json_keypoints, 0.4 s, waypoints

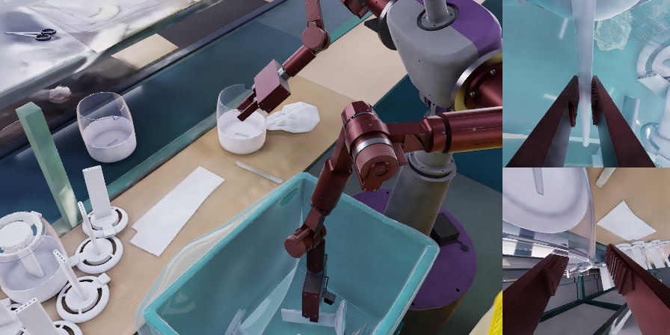R 463 -199 162, 71 -9 -69, 24 96 12, 41. L 400 277 -219, 3 27 -96, 53 81 24, 11. Camera 751 803 950, -22 -68 -70, -95 30 0
{"right": {"points": [376.9, -187.7, 244.9, 455.3, -228.0, 157.9, 470.0, -169.2, 165.4]}, "left": {"points": [396.2, 245.3, -103.2, 407.8, 289.8, -215.1, 391.3, 264.8, -222.5]}}

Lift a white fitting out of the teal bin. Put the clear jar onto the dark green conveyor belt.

{"right": {"points": [379.2, -186.8, 243.1, 462.7, -207.0, 158.8, 467.5, -187.7, 161.2]}, "left": {"points": [396.3, 245.3, -103.2, 405.1, 285.5, -216.4, 394.4, 269.3, -221.2]}}
